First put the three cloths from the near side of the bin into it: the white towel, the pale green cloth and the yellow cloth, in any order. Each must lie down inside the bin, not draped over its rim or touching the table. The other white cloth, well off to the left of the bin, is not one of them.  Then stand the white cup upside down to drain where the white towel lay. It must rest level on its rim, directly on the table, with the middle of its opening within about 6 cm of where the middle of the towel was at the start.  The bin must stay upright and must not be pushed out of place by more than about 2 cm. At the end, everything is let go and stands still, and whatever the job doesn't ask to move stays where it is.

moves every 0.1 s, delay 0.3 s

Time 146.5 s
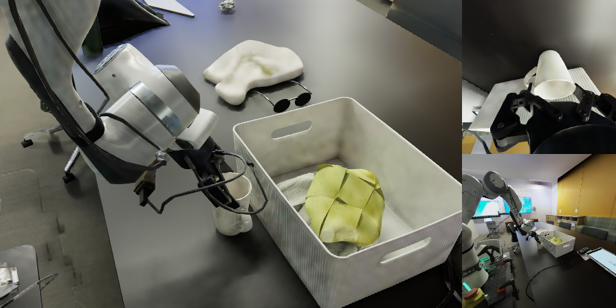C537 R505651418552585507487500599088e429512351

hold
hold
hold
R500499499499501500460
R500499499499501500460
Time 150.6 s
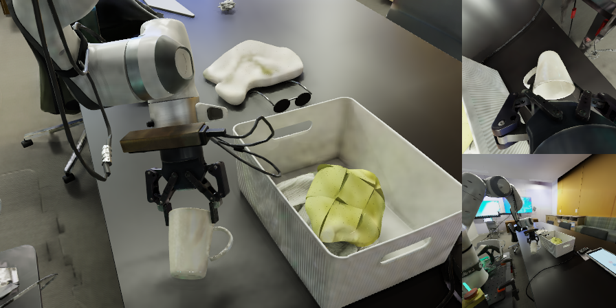C537 R486650394513583446403523512083e437515348

R512513502482481506490
R513513502482481506490
R513513502482481505490
R513513503482481505490
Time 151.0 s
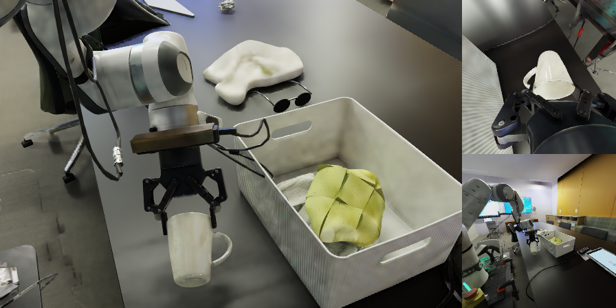C537 R485654392516574434401510488083e439523355

R513513504487487502490
R513512505491492499490
R514509505495496497490
R515507504497497495490
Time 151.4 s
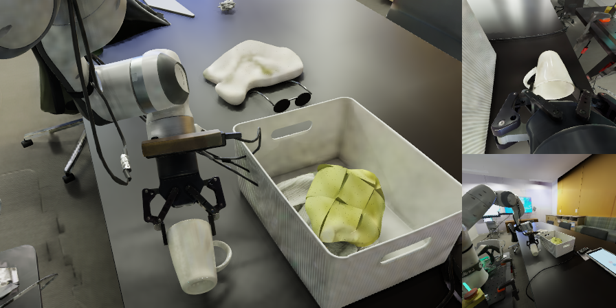C537 R485658391520566428404498472083e440529359

R515505504498498494490
R515505503498498494490
R514505504498498494490
R514503504499498494490
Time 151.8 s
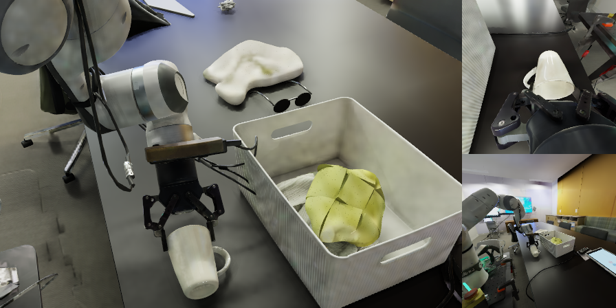C537 R485662391520565426405495470083e440533361

R514501504499498494490
R514500504499498494490
R514500504499498494490
R514500503499498494490
